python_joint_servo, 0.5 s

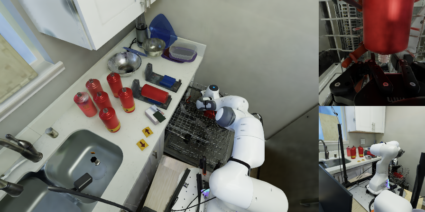R joints 9 83 16 -61 -27 147 -55, 248 -682 -330, 4 -8 -100, 3 100 -8, 40. Camera 249 197 878, 25 -50 -83, -89 -45 0
arm.servo_j([0.150, 1.456, 0.282, -1.059, -0.469, 2.568, -0.962])
arm.gripper.move(0.040)

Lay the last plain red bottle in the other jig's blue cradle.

arm.servo_j([0.151, 1.449, 0.284, -1.065, -0.469, 2.566, -0.960])
arm.gripper.move(0.000)
